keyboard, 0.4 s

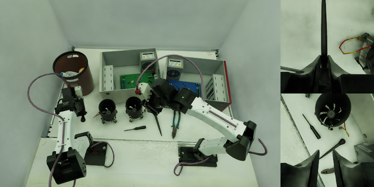R 48 758 337, -58 77 25, 40 0 92, 25. L -329 891 366, -10 89 44, 98 0 22, 12. Camera 990, 0 88 48, 100 0 0

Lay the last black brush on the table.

L> a2 f29 w1 x12
